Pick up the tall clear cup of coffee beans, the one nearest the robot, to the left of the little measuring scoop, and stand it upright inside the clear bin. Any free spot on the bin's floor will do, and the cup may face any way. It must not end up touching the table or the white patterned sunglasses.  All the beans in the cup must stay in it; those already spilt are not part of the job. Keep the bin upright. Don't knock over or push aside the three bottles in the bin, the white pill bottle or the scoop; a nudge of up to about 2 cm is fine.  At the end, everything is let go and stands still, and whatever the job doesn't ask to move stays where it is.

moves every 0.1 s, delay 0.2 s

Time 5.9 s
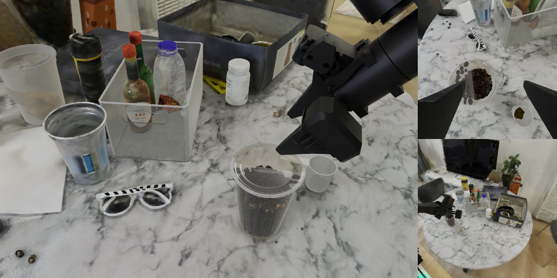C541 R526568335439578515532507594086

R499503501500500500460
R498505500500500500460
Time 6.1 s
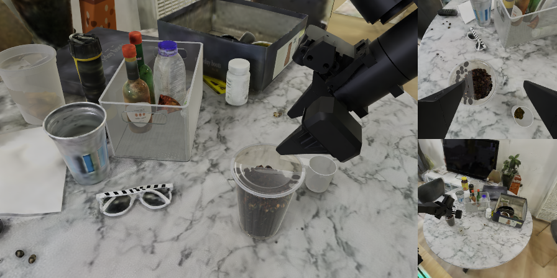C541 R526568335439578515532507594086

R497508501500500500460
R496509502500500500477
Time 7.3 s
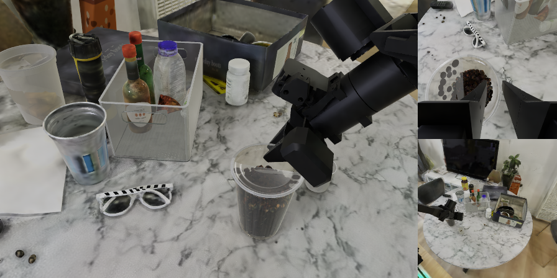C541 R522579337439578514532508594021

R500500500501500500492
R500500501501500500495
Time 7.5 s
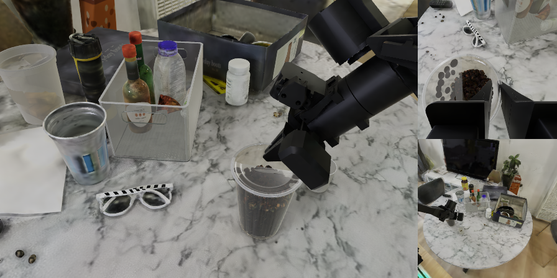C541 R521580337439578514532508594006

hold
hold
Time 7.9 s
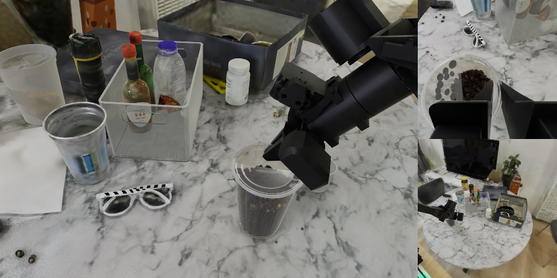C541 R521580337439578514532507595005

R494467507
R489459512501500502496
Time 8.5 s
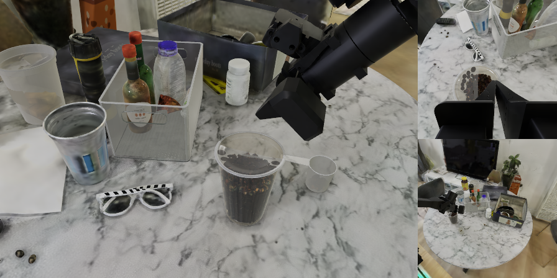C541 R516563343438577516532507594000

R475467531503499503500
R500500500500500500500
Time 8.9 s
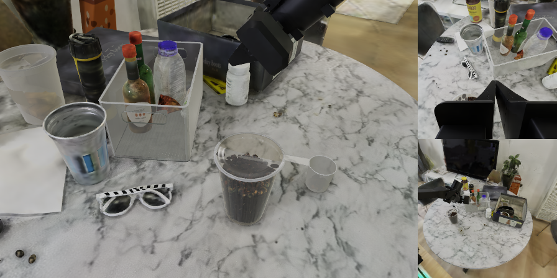C541 R508551353435574517531505595000

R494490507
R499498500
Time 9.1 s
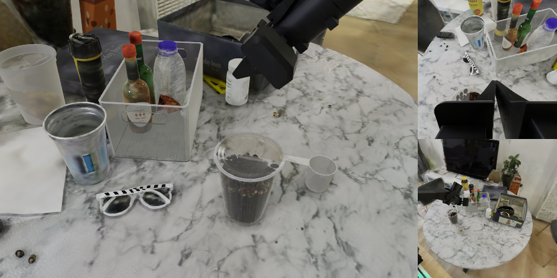C541 R509553352436575516531506595000

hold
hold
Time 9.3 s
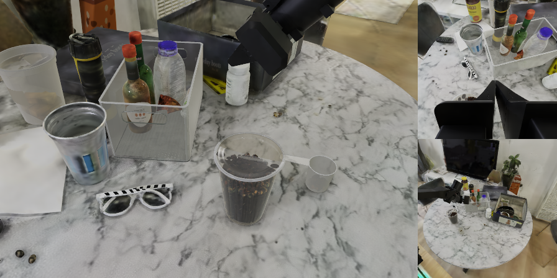C541 R508552353435574517532506595000

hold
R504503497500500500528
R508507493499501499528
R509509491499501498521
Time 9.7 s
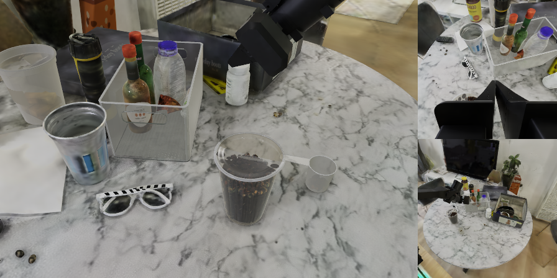C541 R508552353435574517531506595003

R508508491
R509508491499500498500
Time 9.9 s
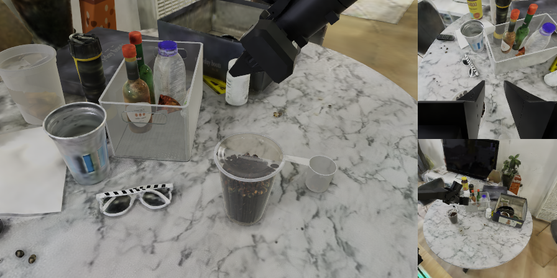C541 R510554351436575516532506595028

R506505494
R505506495
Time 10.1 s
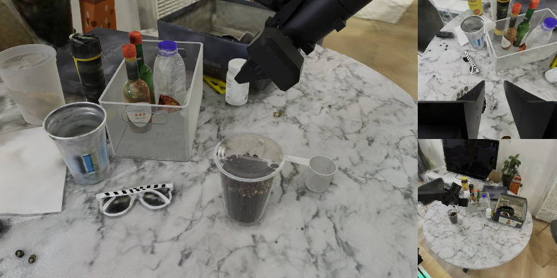C541 R511555350437576516532506594027

R506508494500501500500
R507510493
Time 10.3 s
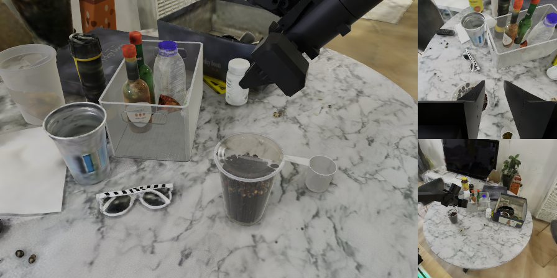C541 R513556348438577516532507594027

R506509494499501499500
R506508495
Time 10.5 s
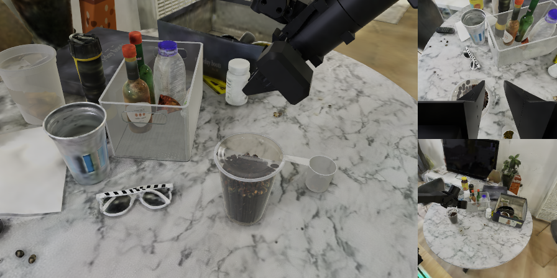C541 R514558347438577516533507594027

R505507495
R505506496
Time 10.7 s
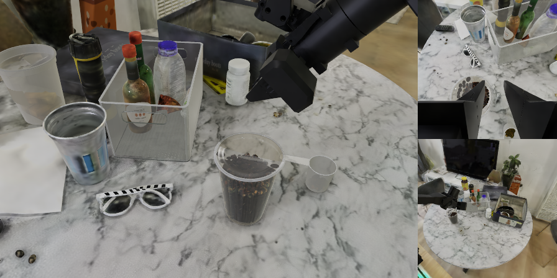C541 R515560346438577516533507594027

R504504497
R503505497500500499500
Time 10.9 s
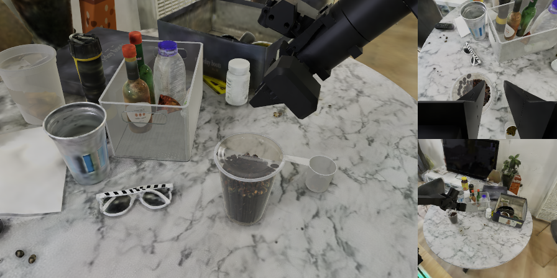C541 R516561345439577516533507594027

R503506498
R502505497
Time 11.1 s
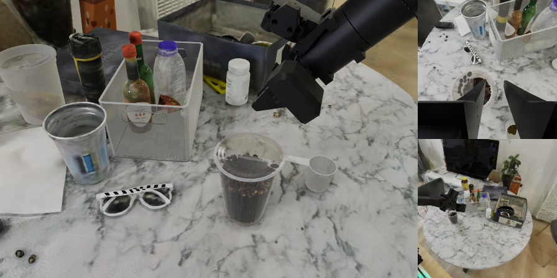C541 R517562344439577516533507594027

R502505497
R502503499
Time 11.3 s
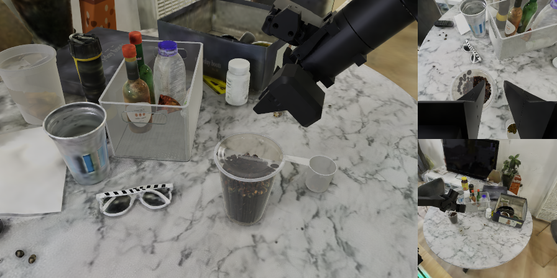C541 R518563344439578516534507594027

R502503499
R501503498
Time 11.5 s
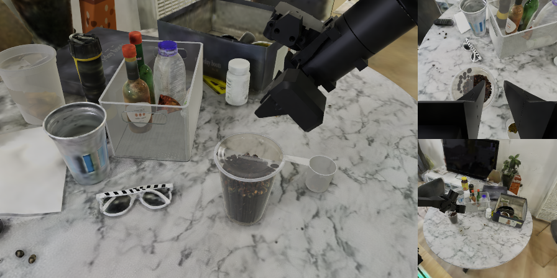C541 R518564343439578516534507594027

R501503499
R501503499
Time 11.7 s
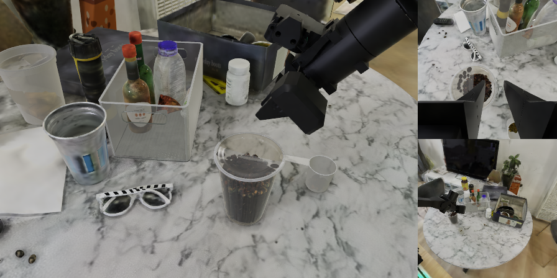C541 R519565343439578516534507594027

R502503499
R502503498
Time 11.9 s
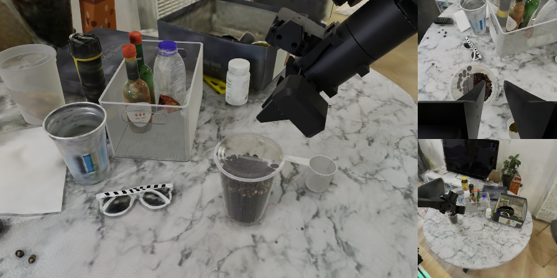C541 R519566343439578516534507594027

R502503498
R501504499
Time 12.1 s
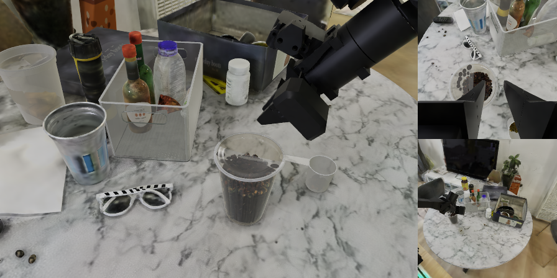C541 R519566342439578516534507594027

R501503499
R501502499
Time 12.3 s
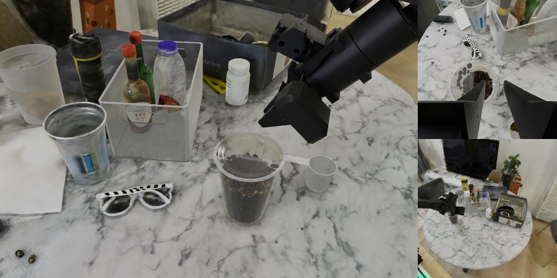C541 R520567342439578516534507594027

hold
hold
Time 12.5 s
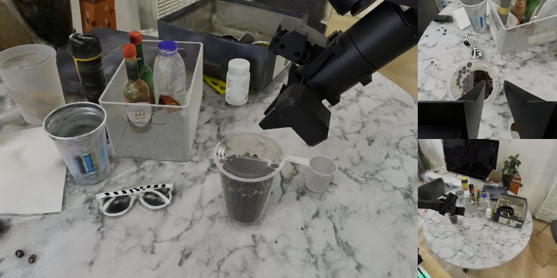C541 R520568341439578516534507594027

hold
hold
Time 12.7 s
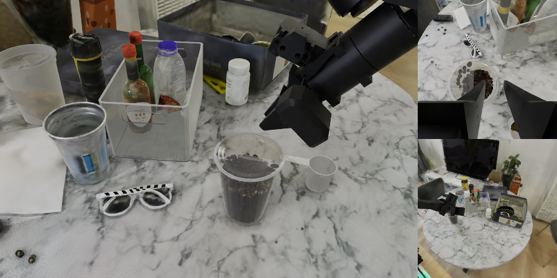C541 R520568341439578516534507594027

R499502501
R497505501
R496509502
R495511502
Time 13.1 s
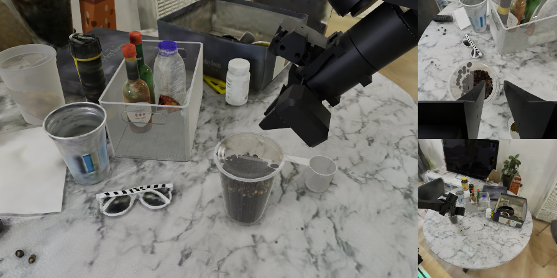C541 R520568342439578516534507594027

R495512502
R495513503
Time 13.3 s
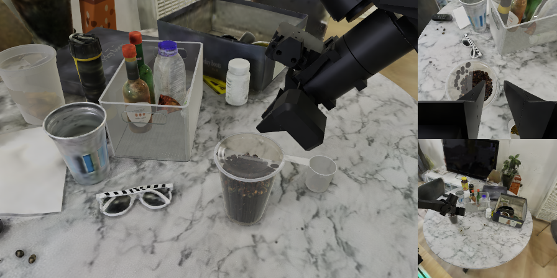C541 R519570342439578516533507594027

R495514503
R495514503
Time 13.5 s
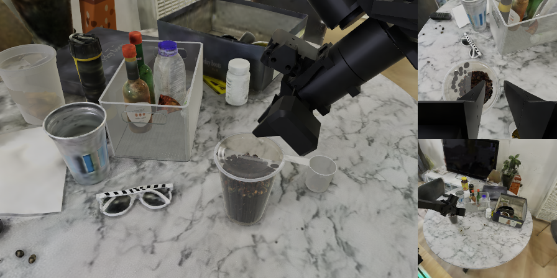C541 R518572342439578516533507594027

R495513501
R496513502
